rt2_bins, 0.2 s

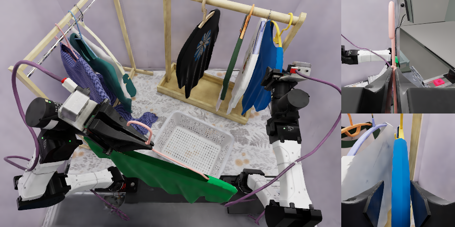R 330 -342 450, 96 -15 23, -15 -99 -1, 42. L -30 87 607, -32 -89 31, -94 34 -1, 5. Camera -177 31 961, 52 2 -85, 2 -100 -1

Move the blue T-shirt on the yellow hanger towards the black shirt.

0 131 127 125 128 131 128 135 128 128 128 128 128 128 255
